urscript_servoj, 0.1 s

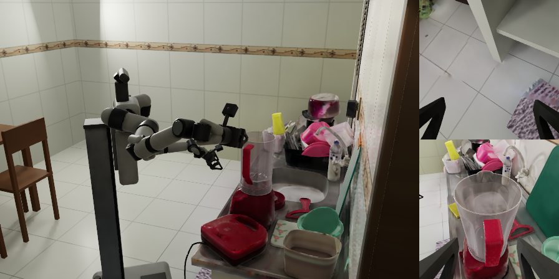R joints 17 86 69 -67 50 28 -99, 415 -590 413, 74 59 -33, 63 -77 3, 58. L joints 7 11 2 -98 -6 40 -3, 592 286 -86, 75 15 -65, 0 -97 -23, 89. Torso joints 695. Base. Camera 9 -1764 857, 23 91 -34, 97 -25 0
servoj([0.2922, 1.5070, 1.1971, -1.1768, 0.8642, 0.4858, -1.7258]) # right
rq_move(91) # right
servoj([0.1184, 0.1977, 0.0422, -1.7161, -0.1031, 0.6998, -0.0466]) # left
rq_move(2) # left
set_torso([0.695])
set_base([0.000, 0.000, 0.0000])

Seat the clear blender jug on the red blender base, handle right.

servoj([0.2952, 1.5056, 1.1889, -1.1793, 0.8642, 0.4858, -1.7269]) # right
rq_move(90) # right
set_base([0.000, 0.000, -0.0007])
